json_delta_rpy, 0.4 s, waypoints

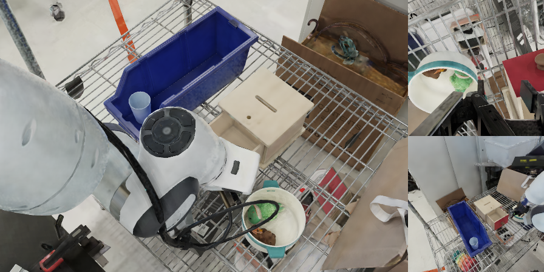R 611 3 110, 35 -2 -93, 31 95 10, 46. Camera 315 -229 903, 37 37 -86, 71 -71 0

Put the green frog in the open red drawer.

{"arm": {"position": {"x": 17.1, "y": -75.4, "z": -1.2}, "rotation": {"roll": 7.9, "pitch": 4.8, "yaw": -21.3}}}
